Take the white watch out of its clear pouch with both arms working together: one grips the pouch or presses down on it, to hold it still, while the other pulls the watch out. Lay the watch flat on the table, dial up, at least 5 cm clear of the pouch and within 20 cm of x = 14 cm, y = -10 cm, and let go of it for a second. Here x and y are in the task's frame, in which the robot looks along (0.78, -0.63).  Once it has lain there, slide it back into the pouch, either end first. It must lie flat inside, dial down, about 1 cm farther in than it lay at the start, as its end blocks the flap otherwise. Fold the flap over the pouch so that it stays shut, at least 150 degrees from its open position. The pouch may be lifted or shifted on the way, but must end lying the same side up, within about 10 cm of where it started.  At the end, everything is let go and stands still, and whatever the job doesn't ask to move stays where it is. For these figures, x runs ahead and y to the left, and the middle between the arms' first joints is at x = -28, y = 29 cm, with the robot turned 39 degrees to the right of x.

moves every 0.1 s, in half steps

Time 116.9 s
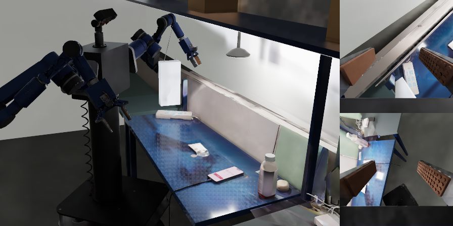C520 R454633576552583482423537449075 L544633821551583479465498406076

R500510513505494507465 L496498478502502499500
R501520525509486514465 L490496455
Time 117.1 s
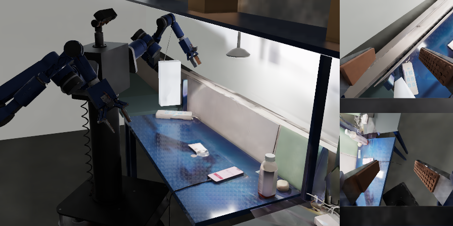C520 R454635578550586486423536447056 L543632818551583480465498406076

R499530543519478523474 L482502423506506498500
R497536561528472528493 L477510398507510497500
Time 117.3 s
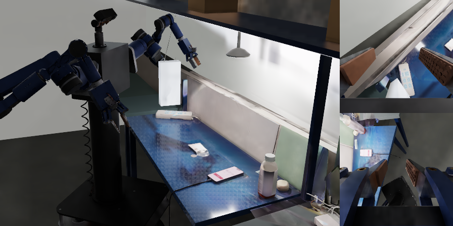C520 R454638583543590498425534443037 L542632809552583480463500407076

R496534570530472529500 L473524393507516502500
R494532577535474532500 L472534391504522505500
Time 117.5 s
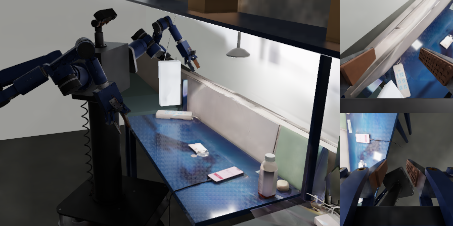C520 R454641591532594514428534440038 L539635796550584478457501410076

R496526581539476530500 L474542390499524509500
R500520585541480530500 L474546390496524512500
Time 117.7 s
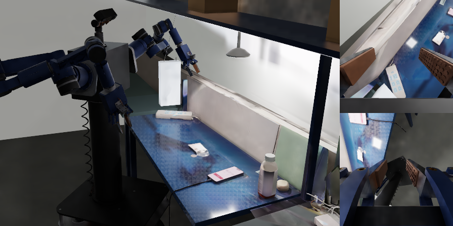C520 R454644601519593531429535439038 L537639784545585472449499414076

R506512590543486529500 L478552395495526515500
R510510590544490526500 L483554396495528515500
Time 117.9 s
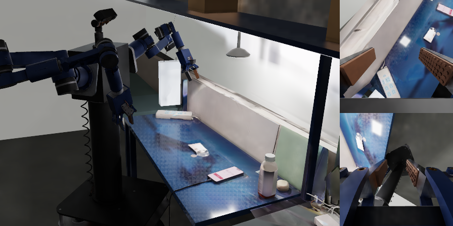C520 R455644608511589543429537441038 L536643775540586467443495418076

R518506589546494526500 L487556396493526515500
R526502588548498527500 L491560397493528515500
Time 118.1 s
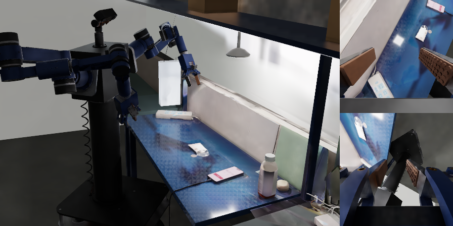C520 R458644621500578563425541448038 L535650760529586459433488427076

R536504585548504525500 L496568403497526514500
R543506582548508525500 L497574405499524513500
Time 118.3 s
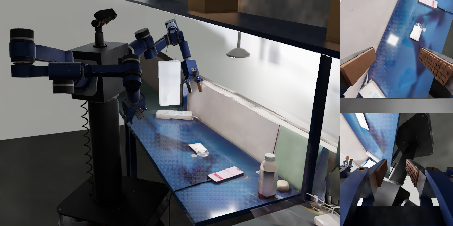C520 R463644630495565576421543458038 L536656749521587455427483434076

R553510574545512524500 L498580409502524512500
R562516569543516524500 L496584414505524509500
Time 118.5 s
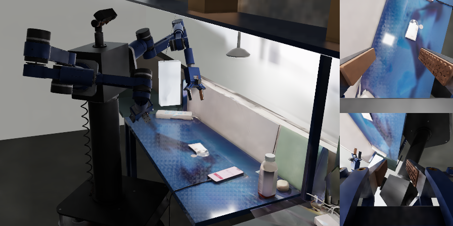C520 R468644636494554584416543466038 L536663741516588454423482439076

R567524560541520523500 L494586415513522506500
R570528555539522524500 L495588417518520504500
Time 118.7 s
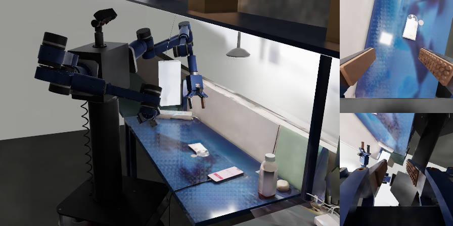C520 R477647644498536593409539483038 L537674729510590458417484446076

R571538546536524523500 L495580412522518502500
R572546539532526522500 L499574411528516500500
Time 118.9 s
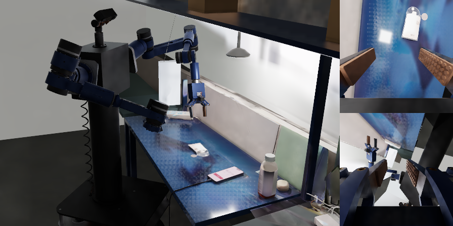C520 R486651649505523597405532497038 L538683721507594467414489450076

R569554532530526523500 L498562409527516498500
R567562526527528522500 L499552411526514497500
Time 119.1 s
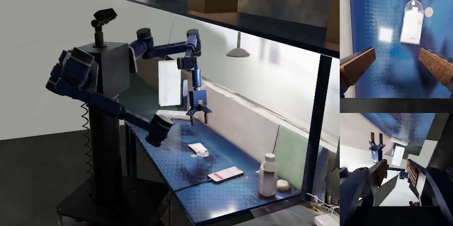C520 R494656652514513598404524510038 L539689711507597477411496454076

R561570520523528521500 L499540417525512499500
R555574516521528522500 L497532422522510501500
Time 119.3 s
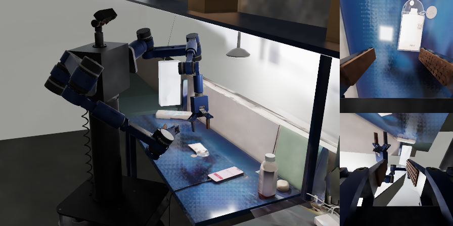C520 R501664654524506597404515523038 L540693703507599486410500457076

R547572512518526521500 L495528429518510502500
R537570508515522518500 L493526434515510505500
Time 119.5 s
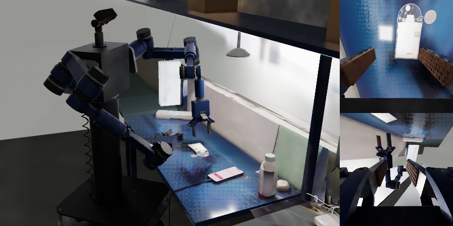C520 R506671655533501595406506532038 L540696696506600493408502461076

R523552504509516512500 L494524445509506507500
R512536504505512509500 L496522455505504509500
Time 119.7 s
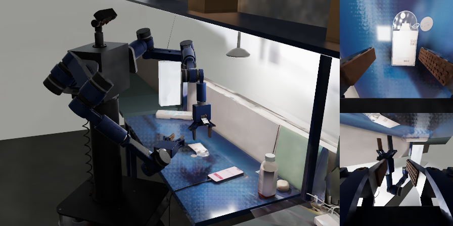C520 R508675656537500593407502537038 L540697691504600495407502463076

R506518500504506505500 L495512476502502506500
R500506500 L497502493
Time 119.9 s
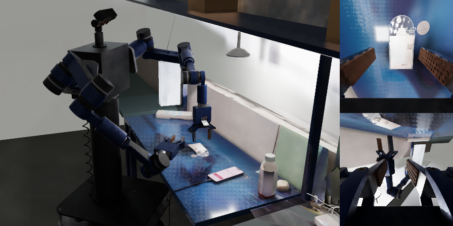C520 R509677656539500592408500539038 L539699688501600496406500465076

L497502499
hold
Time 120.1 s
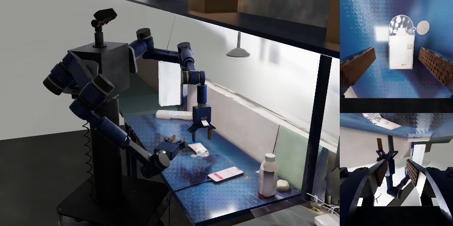C520 R509677656539500592408500539038 L539699688501600496406500465076

hold
L491514503503498501500
L483526506505498502500
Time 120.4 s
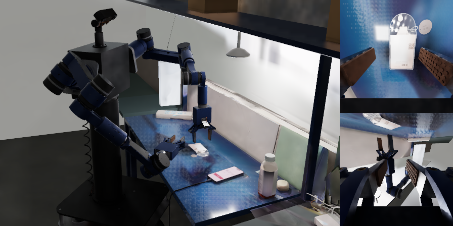C520 R509677656539500592408500539038 L538701689501600498407500464076

L483538506
L485546506503498501500
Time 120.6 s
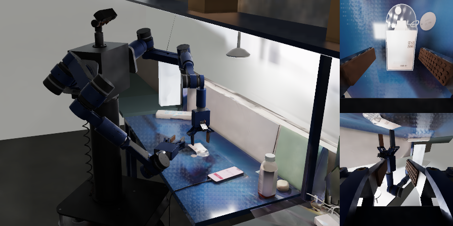C520 R509677656539500592408500539038 L537705690500600499407500463076

L491542505
L496536501
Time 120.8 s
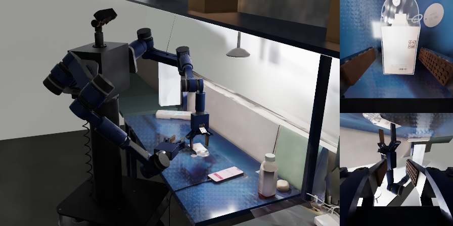C520 R509677656539500592408500539038 L536709690500600500407500463076

L498518501500500500460
L497504499500500500460
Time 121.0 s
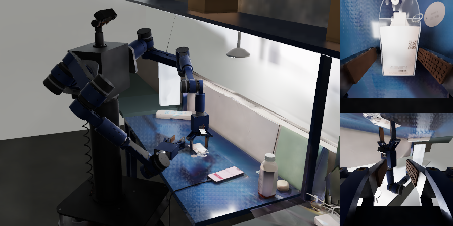C520 R509677656539500592408500539038 L536709690501600500407500464067

L499500496500498500460
L500508500500496500460
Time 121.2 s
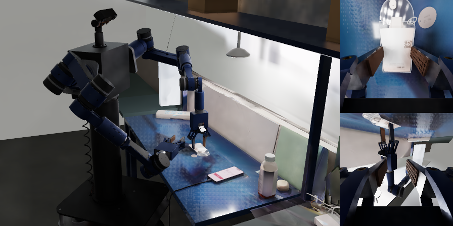C520 R509677656539500592408500539038 L536706689502600500406502465045

L500500500500500500460
L500500500500500500461
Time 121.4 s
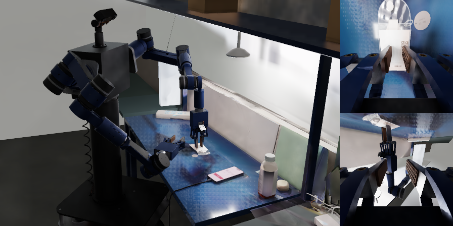C520 R509677656539500592408500539038 L536704689502600500406502465011

L499500503500500500479
hold
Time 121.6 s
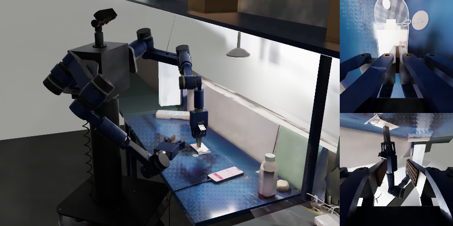C520 R509677656539500592408500539038 L535704689502600500406502466000

hold
hold
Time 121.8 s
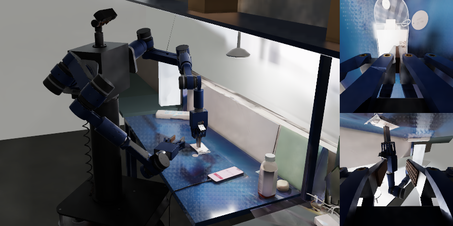C520 R509677656539500592408500539038 L535704689502600500406502466000

hold
L500494500500500500540
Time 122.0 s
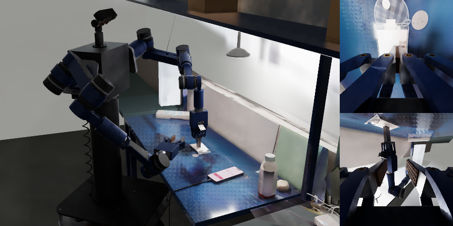C520 R509677656539500592408500539038 L535704689502600500406502466004

L503488501501500502540
L505488502499500503540
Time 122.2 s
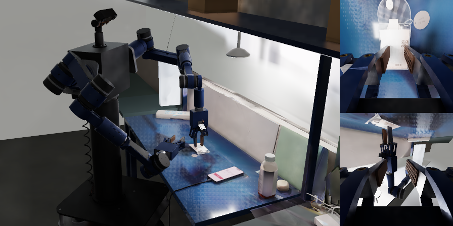C520 R509677656539500592408500539038 L535703690501600500406501465035

L508488504498500501540
L508492505501500502533
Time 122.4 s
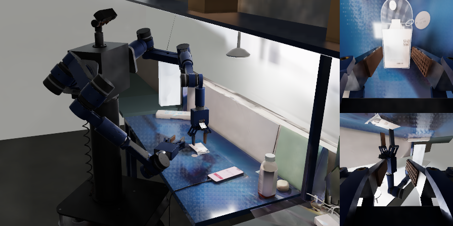C520 R509677656539500592408500539038 L536702690501600500406501465061

L508496504501500502520
L505498502498500501506
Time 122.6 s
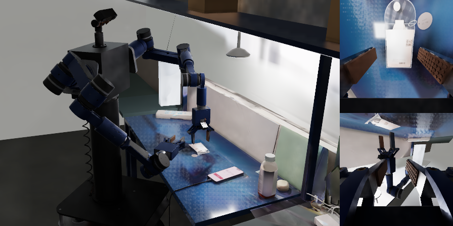C520 R509678656539500592408500539038 L537702691500600500406500465074

L505498502
hold
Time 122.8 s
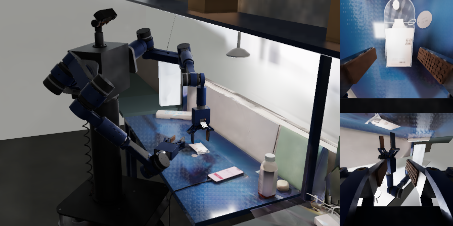C520 R509678656539500592408500539038 L537701691500600500406500465074

hold
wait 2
L497510497
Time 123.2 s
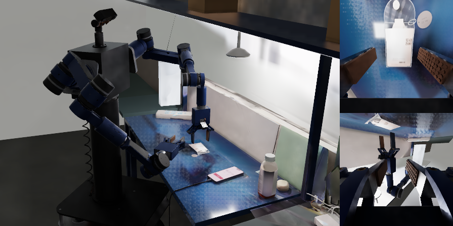C520 R509678656539500592408500539038 L538701691500600500406500465074

L493518494
L494524496
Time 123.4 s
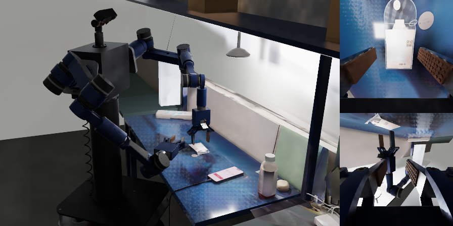C520 R509678656539500592408500539038 L537703690500600500407500465074

L497528499
L498526501
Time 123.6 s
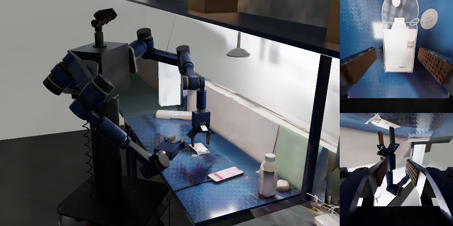C520 R509678656539500592408500539038 L537706690500600500407500465074

L498526501
L498522501
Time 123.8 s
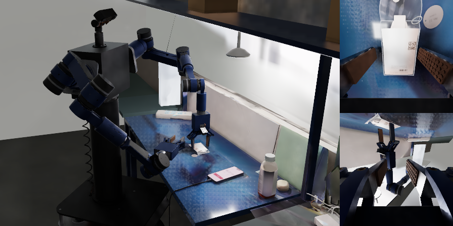C520 R509678656539500592408500539038 L537709690500600500406500465074

L498516501
L500506500
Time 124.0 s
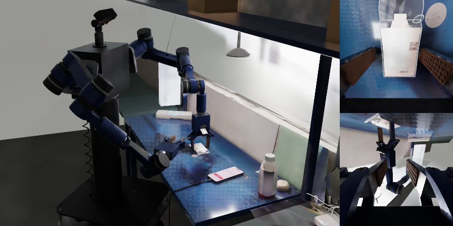C520 R509678656539500592408500539038 L538710690500600500406500465076

hold
hold
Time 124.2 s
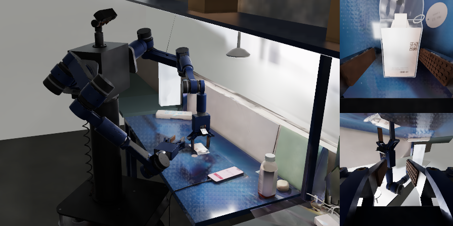C520 R509678656539500592408500539038 L538710690500600500406500465077

hold
hold
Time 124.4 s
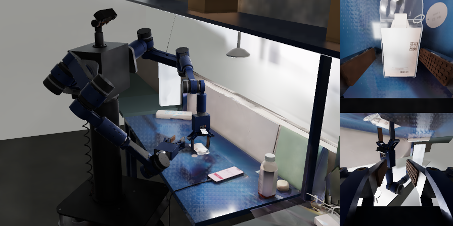C520 R509678656539500592408500539038 L538710690500600500406500465077

hold
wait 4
L495502498
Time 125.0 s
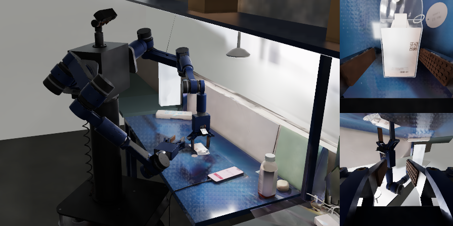C520 R509678656539500592408500539038 L538710690500600500406500465077

L490502497
L491506499
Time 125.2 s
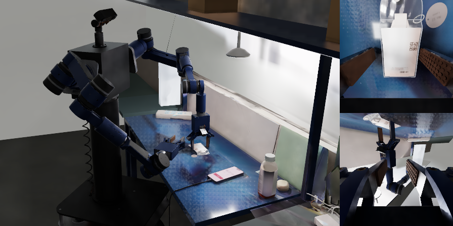C520 R509678656539500592408500539038 L537710690501600500406501465077

L496508500
L496506500
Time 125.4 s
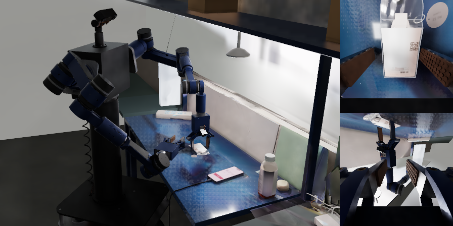C520 R509678656539500592408500539038 L537710690501600500406501465078

L496504500501498502507
L497502499
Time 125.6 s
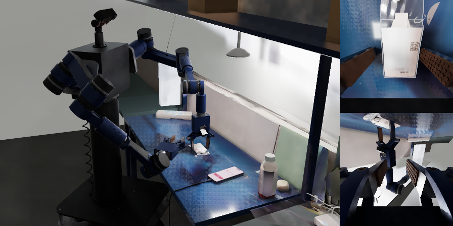C520 R509678656539500592408500539038 L537711690501600500406501465079

L496502500
L496504500
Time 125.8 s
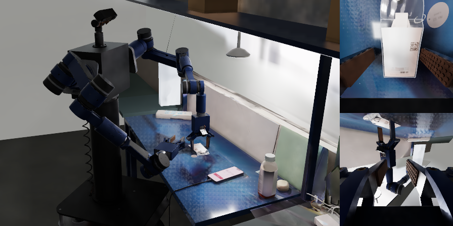C520 R509678656539500592408500539038 L537711690500600500407500464079

L497504499
hold
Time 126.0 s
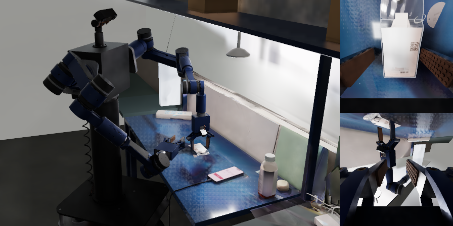C520 R509678656539500592408500539038 L537711690500600500407500464079

L496502500
L496502500
L498502501
L498502501
L496502500
L496502500
L498492501
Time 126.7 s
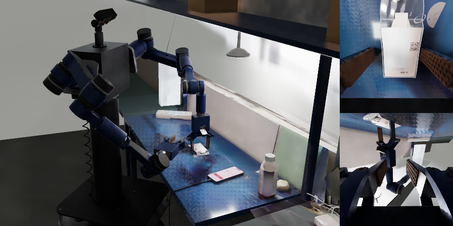C520 R509678656539500592408500539038 L537710690500600500407500464079

L498480501
L497478499
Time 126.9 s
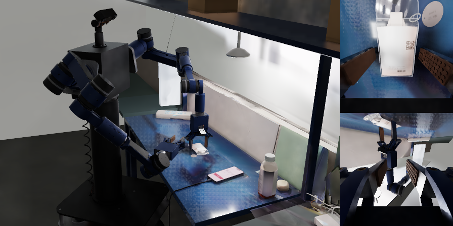C520 R509678656539500592408500539038 L535709690499600500406499465075

L499480498
L497492499
